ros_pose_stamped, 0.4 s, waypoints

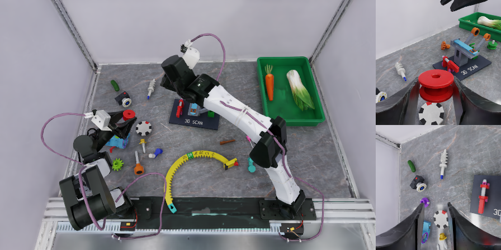R 417 128 267, 82 30 -48, 0 -85 -52, 30. L 299 275 210, 75 -65 15, -65 -76 -4, 43. Camera -149 24 948, 48 4 -88, 1 -100 -4
right_pose: {position: {x: 0.4167, y: 0.1280, z: 0.2673}, orientation: {x: -0.852, y: 0.128, z: -0.447, w: 0.240}}
right_gripper: {position: 0.0300}
left_pose: {position: {x: 0.2986, y: 0.2753, z: 0.2096}, orientation: {x: 0.606, y: -0.239, z: 0.716, w: 0.252}}
left_gripper: {position: 0.0432}

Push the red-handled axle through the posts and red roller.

right_pose: {position: {x: 0.3966, y: 0.1378, z: 0.2073}, orientation: {x: -0.831, y: 0.159, z: -0.518, w: 0.123}}
right_gripper: {position: 0.0296}
left_pose: {position: {x: 0.2997, y: 0.2785, z: 0.2053}, orientation: {x: 0.613, y: -0.221, z: 0.715, w: 0.254}}
left_gripper: {position: 0.0293}
